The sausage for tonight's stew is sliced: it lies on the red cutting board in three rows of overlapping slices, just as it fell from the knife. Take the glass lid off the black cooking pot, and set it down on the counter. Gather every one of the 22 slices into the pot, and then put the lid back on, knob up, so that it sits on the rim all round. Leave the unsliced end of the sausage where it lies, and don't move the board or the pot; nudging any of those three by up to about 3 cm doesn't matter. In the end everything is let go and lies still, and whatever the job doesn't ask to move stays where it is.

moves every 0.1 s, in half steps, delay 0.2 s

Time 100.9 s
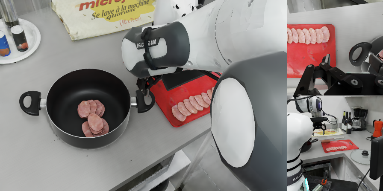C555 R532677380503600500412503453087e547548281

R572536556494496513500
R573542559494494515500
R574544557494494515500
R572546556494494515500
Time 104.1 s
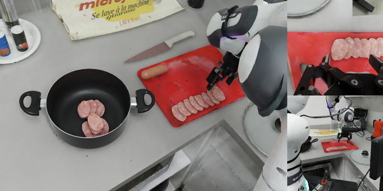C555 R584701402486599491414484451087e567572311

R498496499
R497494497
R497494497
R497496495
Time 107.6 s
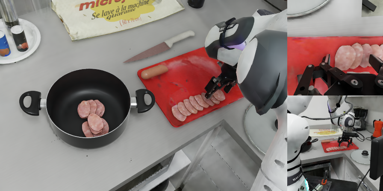C555 R585711402485599492414483451087e569577314

R462498465
R456498462
R454498461
R454500461
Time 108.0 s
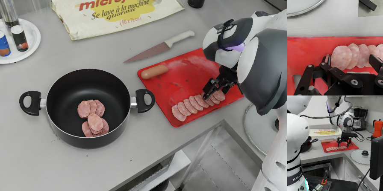C555 R583711401485599493414484451088e569575313

R454500461
R454500461496504499500
R454500461494504498500
R455500459494504498500
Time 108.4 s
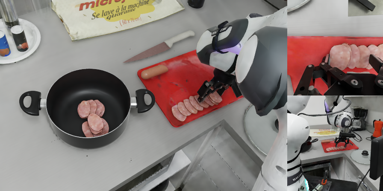C555 R577711398485599493415484449088e567573312

R454500461496506499500
R454500461496506499500
R454500461496506499500
R455500459496504499500
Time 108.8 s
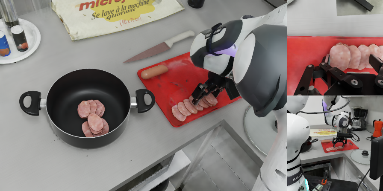C555 R573711395485599493415483449088e565571311

R455500459496504499500
R455500459496504499500
R454500461494506498500
R454500461494506498500
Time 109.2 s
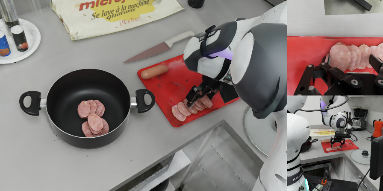C555 R568711392485599493415483449088e563569309

R454500461496506499500
R454500461496504499500
R458500462496504499500
R466500466496504499500
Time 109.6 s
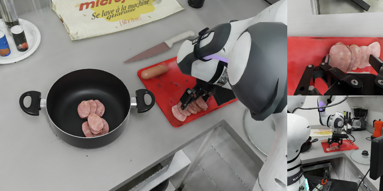C555 R562711389485599493415483450088e561567308

R468500471496506499500
R470500473496506499500
R471500476496506499500
R471500478496504499500
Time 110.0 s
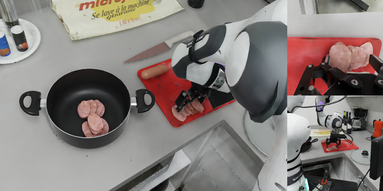C555 R559711387485599493415483449088e560566307

R471500478496504499500
R472500480496504499500
R476500481496504499500
R480500482496506499500
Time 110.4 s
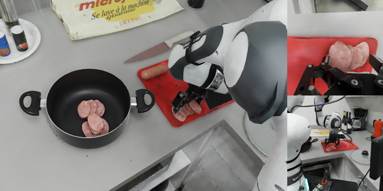C555 R557711386485599493415483449088e559565307

R483500485497506497500
R485500486497506497500
R487500486497504497500
R490500485
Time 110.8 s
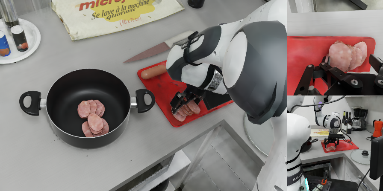C555 R555711385485599493415483450087e559565306

R491500485
R497500489
R502500492
R505500495
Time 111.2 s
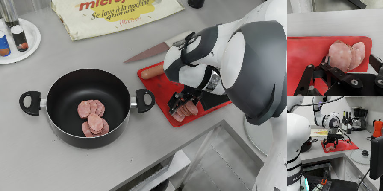C555 R553711384485599492415483451088e558565306

R507500498
R507500498
R507500498
R507500498
R506500500
R506500500
R506500500
R506500502
R504500501
hold
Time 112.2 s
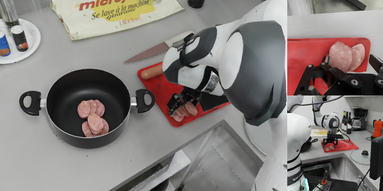C555 R553711383485599492414483452087e557564306

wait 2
R499502502502500494500
R498506501505500489500
R498508501508500486500
R495510503513500483500
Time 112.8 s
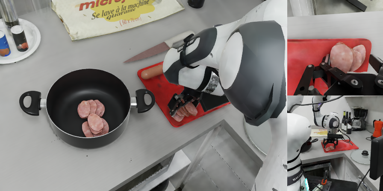C555 R554711383487599492414485451087e557564306

R495510503515500483500
R495510503515500481500
R495508503512500487500
R495504503508500494500
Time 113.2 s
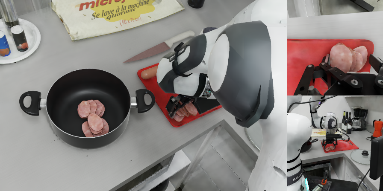C555 R554712383495600495413493451087e554564306

R495502503
R495502503
R495496503504500501491
R495490503504500501491
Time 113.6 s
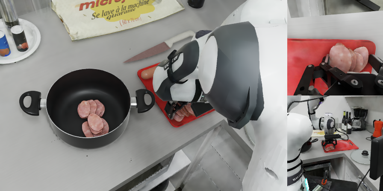C555 R554713383500600498413499451087e551563306

R493488502504500501485
R488492499502500501492
R487490501502500501485
R487492501502500501491
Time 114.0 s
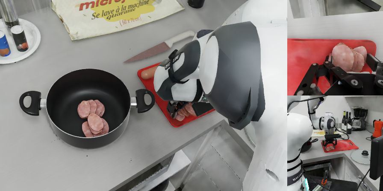C555 R555712384500600499413500451073e551563305

R489492501502500501485
R493494502502500501492
R495494503502500501484
R495498503502500501487
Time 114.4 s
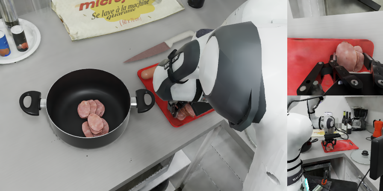C555 R554711383500600499413500451060e551562304

R497500505502500501489
R498504506500500500492
R502508507
R502510507
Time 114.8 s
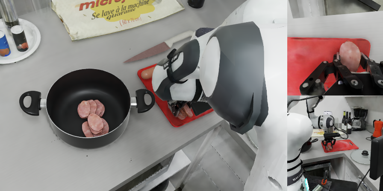C555 R553709383500600500413500451046e550561303

R502508507
R502508507
R502508507
R502508507
R502508507
R502508507
R502508507500500500460
R502508507500500500460
R502508507500500500460
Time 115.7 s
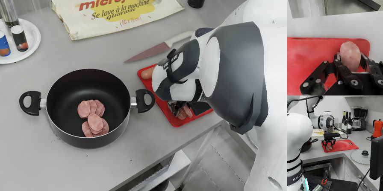C555 R553709383500600500413500451044e550561303

R502508507
R504508507
R504508507
R504508507
R504508507
R504508507
R504502507
R504496507
R502496507
R504496507
R504496507
R504496507
R502496507
R502496507
R502496507
R502496507
R502496507
R502498507
R502498507
R504498507
R504498507
R502480507
R504462507
R504430507
R504404507500500500460
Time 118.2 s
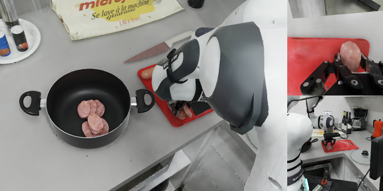C555 R553709383500600500413500451043e550561303

R502418507502500501464
R499436504502500501465
R496460501501498502466
R495476497
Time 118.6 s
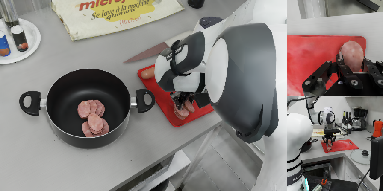C555 R554701384501600500413500451034e551557298

R495482497
R497482497
R496482499
R496484499
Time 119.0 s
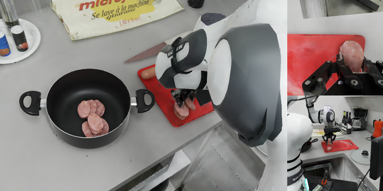C555 R554699384501600500413500451034e551556296

R496490499
R496496499
hold
R498504499
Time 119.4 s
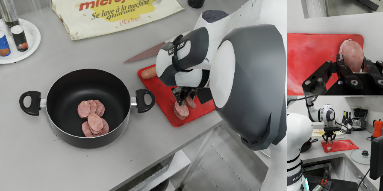C555 R554696384500600500413500451034e551555295

hold
hold
R497502503
R497502503
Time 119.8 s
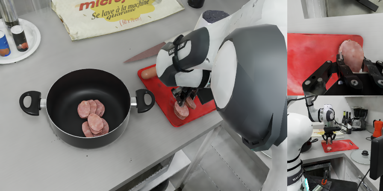C555 R554696383500600500413500450034e551555295

R497502503
hold
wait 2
R478472505500504500490
R455444505501508498490
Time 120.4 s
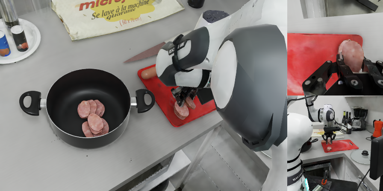C555 R553696383500600500413500450034e551555295

R429412504501512498490
R411390501499516498490
R405398500499516498490
R410416497499516498490
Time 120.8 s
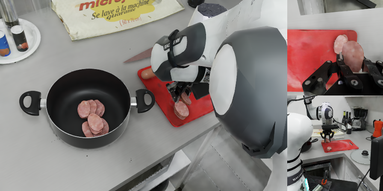C555 R549692384499600500412499452034e550553293

R420440498499516498490
R422464498499516496490
R417480501499514496490
R417488503499514496490
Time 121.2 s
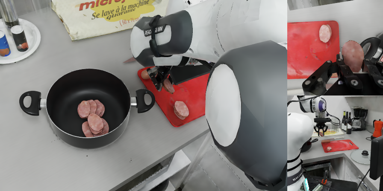C555 R533678384498600500410498457034e546549285

R414492504499512496490
R413496508499512496490
R414500511500512494490
R414504512500512494490
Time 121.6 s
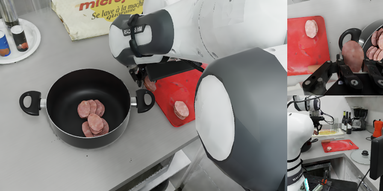C555 R519675383498600500408498461034e543549284

R412506514498512493490
R415506515498512493490
R415506517500512494490
R414506519500512492490
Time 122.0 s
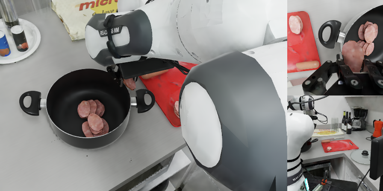C555 R504675383497600500407497465034e540550285

R417506517500512492490
R415518517500512492490
R414528519500512492490
R423536519500512492490
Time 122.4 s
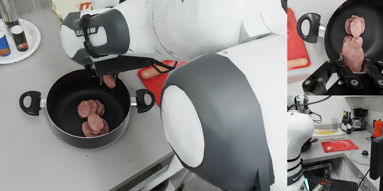C555 R492674383496600500405496468034e536552288

R445560519501510490490
R468582519501508490490
R485594519502506492490
R494596523504504493490
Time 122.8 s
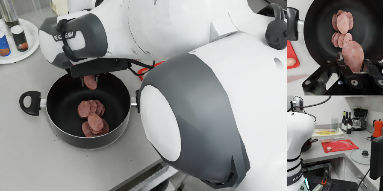C555 R479679383497600499404496472034e531556292

R498586524506504493490
R498572522506504493490
R498552522506504493490
R500542523506504493490
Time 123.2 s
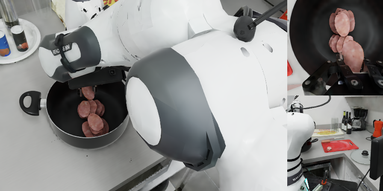C555 R477691383498600497404497472034e528561298

R500536523508504494490
R501534521508504494490
R501534519508504494490
R502534517506502493490
